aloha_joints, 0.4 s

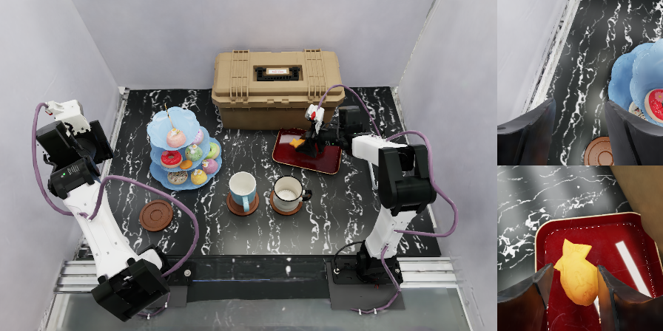R joints 7 106 60 3 -54 -35, 411 -139 87, 35 85 -40, 92 -38 -2, 43. L joints 34 60 67 -38 14 8, 277 443 286, 84 27 -48, 31 -95 1, 49. Camera -184 20 947, 51 2 -86, -1 -100 -3
[0.598, 1.042, 1.165, -0.656, 0.249, 0.137, 0.54, 0.124, 1.848, 1.042, 0.052, -0.937, -0.605, 0.48]

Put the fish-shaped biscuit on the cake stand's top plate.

[0.598, 1.042, 1.165, -0.656, 0.249, 0.137, 0.55, 0.244, 1.818, 1.142, 0.044, -0.886, -0.497, 0.40]
